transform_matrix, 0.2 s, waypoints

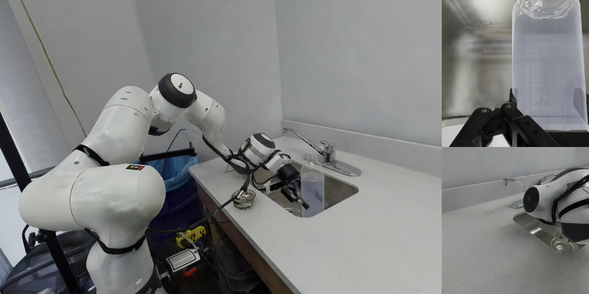R 585 14 -42, -5 -89 -45, 100 -6 0, 65. Camera 69 -427 430, 40 86 -32, 87 -47 -17
matrix: 0.022 0.998 -0.053 0.585 0.450 -0.057 -0.891 0.014 -0.893 -0.004 -0.451 -0.042; gripper: 0.065

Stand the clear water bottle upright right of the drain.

matrix: 0.023 0.998 -0.055 0.583 0.452 -0.060 -0.890 0.015 -0.892 -0.004 -0.452 -0.040; gripper: 0.025
